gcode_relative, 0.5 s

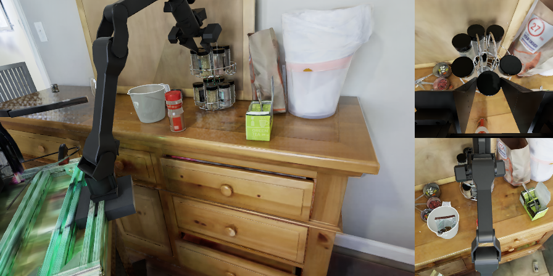R 399 267 236, 46 39 -80, 64 -77 -1, 41. Camera 134 -593 347, 25 85 -46, 94 -32 -9

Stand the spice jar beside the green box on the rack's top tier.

G91 G1 X0.6 Y0.7 Z0.2 A0.4 B-0.1 C0.1 S52.6
